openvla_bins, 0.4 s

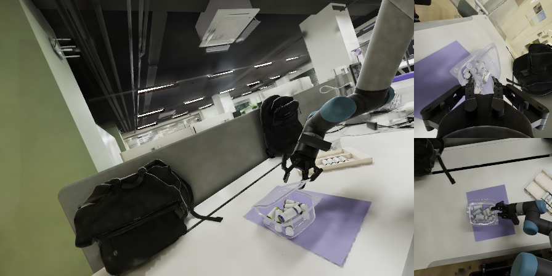R 317 159 529, -51 83 -24, -83 -39 40, 40. Camera 404, -37 -93 -6

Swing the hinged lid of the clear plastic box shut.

139 127 122 146 98 136 120
